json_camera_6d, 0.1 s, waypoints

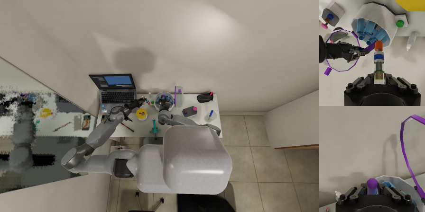R 38 -92 1250, -1 -57 82, 95 26 19, 24. L -124 -61 1140, 64 -45 63, -77 -28 58, 24. Camera 1296, -2 -36 -93
{"right": {"position": [0.038, -0.092, 1.250], "rotation": [0.322, -0.781, -0.535, 0.947, 0.260, 0.191], "gripper": 0.024}, "left": {"position": [-0.124, -0.061, 1.140], "rotation": [0.083, 0.848, 0.524, -0.765, -0.283, 0.578], "gripper": 0.024}}

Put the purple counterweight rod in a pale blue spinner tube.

{"right": {"position": [0.036, -0.091, 1.258], "rotation": [0.326, -0.781, -0.533, 0.945, 0.262, 0.195], "gripper": 0.000}, "left": {"position": [-0.123, -0.061, 1.140], "rotation": [0.088, 0.846, 0.526, -0.757, -0.286, 0.587], "gripper": 0.000}}
